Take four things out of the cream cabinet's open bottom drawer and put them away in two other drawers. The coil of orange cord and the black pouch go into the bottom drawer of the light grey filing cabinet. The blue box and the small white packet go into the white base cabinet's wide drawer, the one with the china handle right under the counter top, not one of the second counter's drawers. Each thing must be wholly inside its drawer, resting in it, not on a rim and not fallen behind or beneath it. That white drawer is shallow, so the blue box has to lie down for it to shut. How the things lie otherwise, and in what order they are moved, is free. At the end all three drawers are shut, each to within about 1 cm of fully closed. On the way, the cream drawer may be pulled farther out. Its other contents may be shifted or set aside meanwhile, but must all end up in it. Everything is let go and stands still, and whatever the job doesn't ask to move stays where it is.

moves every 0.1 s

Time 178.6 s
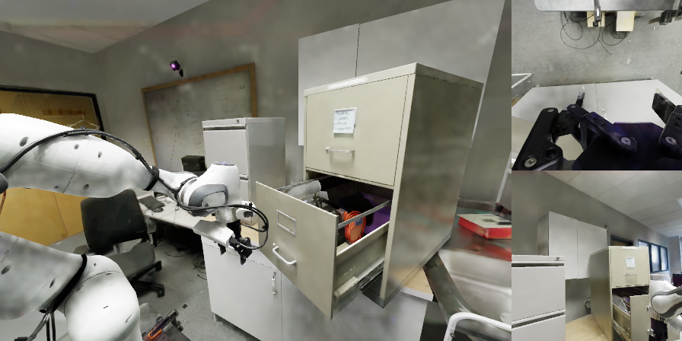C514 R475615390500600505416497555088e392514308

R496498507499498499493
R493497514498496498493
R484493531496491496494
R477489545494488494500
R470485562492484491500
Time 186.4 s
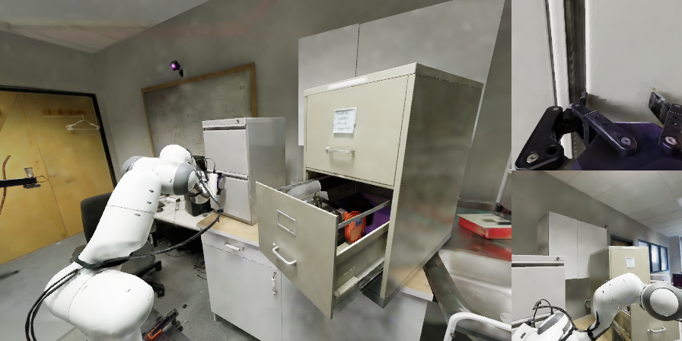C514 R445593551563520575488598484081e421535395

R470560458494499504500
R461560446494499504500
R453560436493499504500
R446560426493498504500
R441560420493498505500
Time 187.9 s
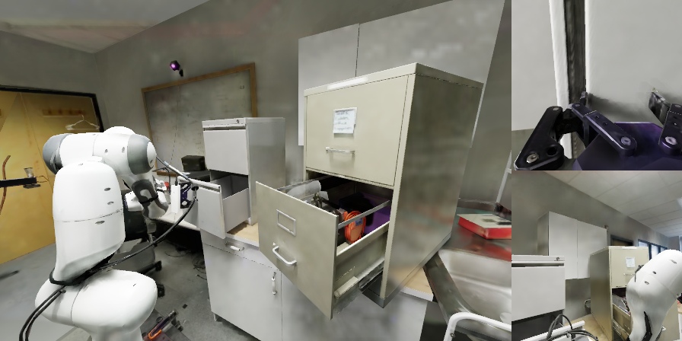C514 R412593506565517574489598486081e405514366

R460560446492496506500
R462560449492497506500
R463560450492497506500
R464559451492497506500
R470553459492497506500
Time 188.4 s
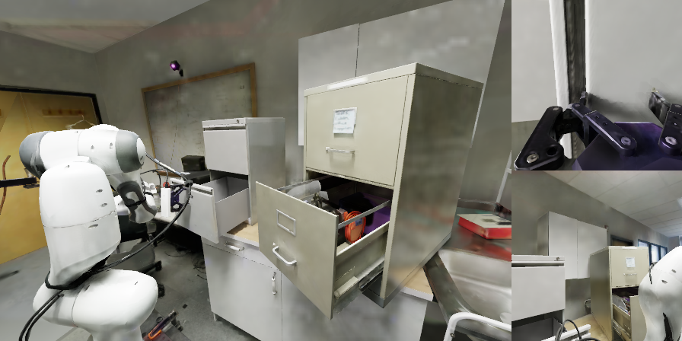C514 R404593495565518574489598486081e403511359

R475547466492497506500
R483532476492497506500
R489517484492497506500
R492508488493496505500
R495499492494496504500
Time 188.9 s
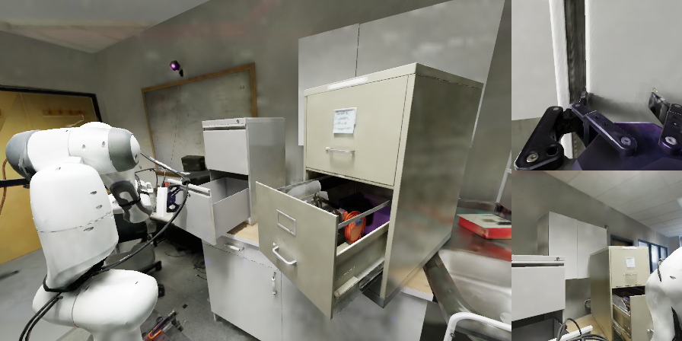C514 R400592492563523574486597482081e402510355

R494497488496497502500
R495494483
R492492474
R487492465
R487493463
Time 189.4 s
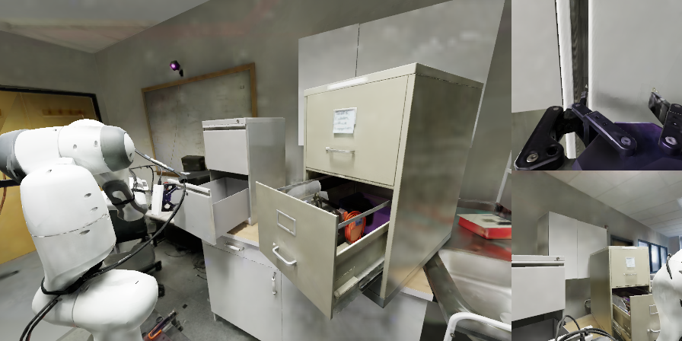C514 R394591489561528575484596478081e401509351

R492494464
R501495471
R508497478502502498500
R511499483501503498500
R511500485501503499500
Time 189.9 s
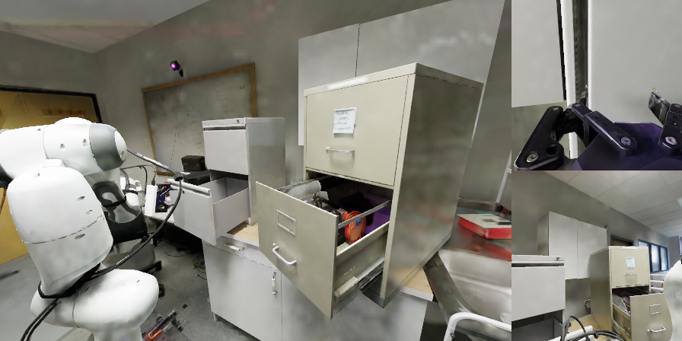C514 R391589485560528575484596477081e400509346

R510500486501503499500
R510500486501502498500
R509499488502502498500
R507498490
R504498494
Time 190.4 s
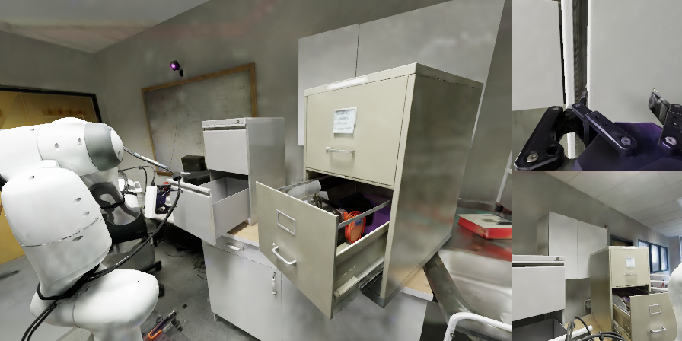C514 R393590481562526574486596478081e399509344

R501499498
hold
R499501502
R499501503
R499501503
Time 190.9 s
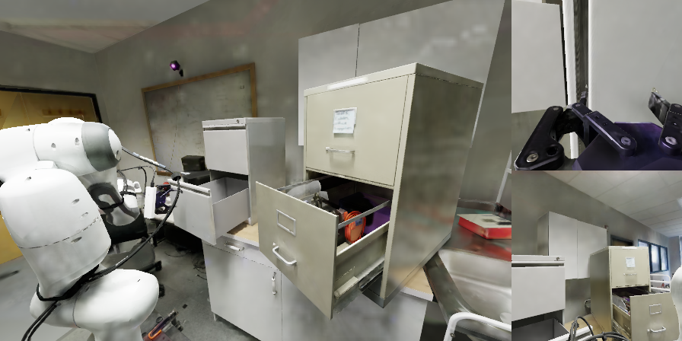C514 R394589480562526574485597479081e399508342

R499501503
R499501503
R499501503
R499501503
R499501503
R502497500498503502485
R505492497496506505485
R511482490492514510488
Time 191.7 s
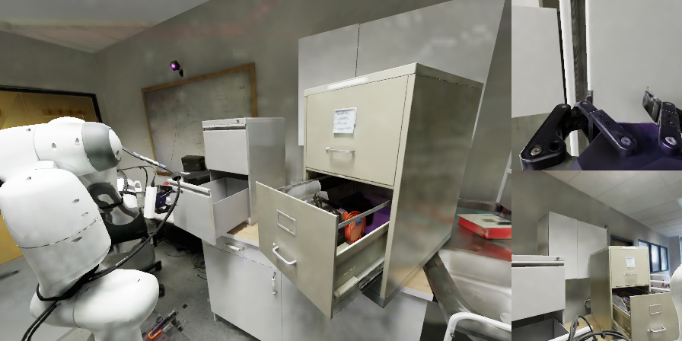C514 R394589480563527573482596479068e400508343

R516471483488519513500
R519460478485523516500
R521454475484525518500
R522454473483525520500
R522456473482525521500
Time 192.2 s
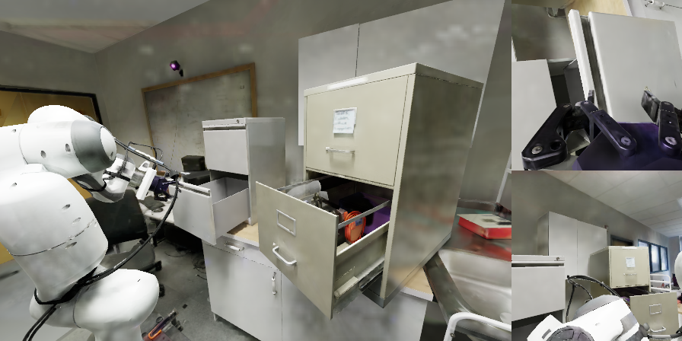C514 R404577471574554541452584475065e400508338

R523458473482526522500
R525459473483526522500
R530461472485527523500
R535462472487527524500
R544464468491528524500
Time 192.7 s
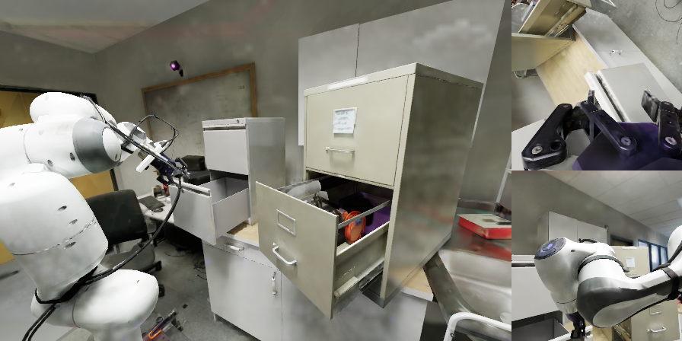C514 R417562457564577503424564487065e402508339

R551465465495529524500
R558468461500527522500
R562471457504526519500
R565475453509523515500
R566479450512521512500
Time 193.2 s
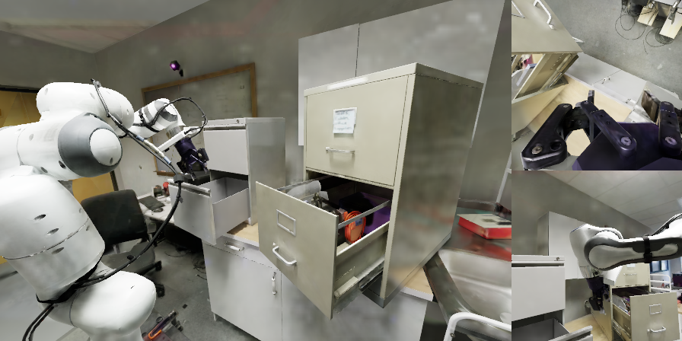C514 R439553445543589485412546516065e406508338

R566482448514519509500
R566487447516518507500
R567490449518518506500
R568492450519518506500
R568492451519518506500
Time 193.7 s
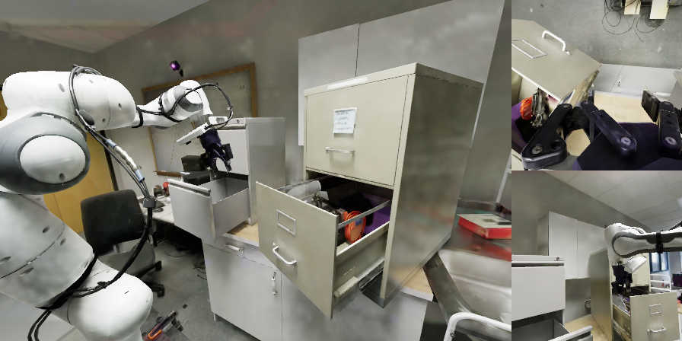C514 R470546423530595490420530551065e405508324

R569492453519518505500
R569492455518518505500
R570491457518518505500
R572493462516517505500
R575494467515516506500
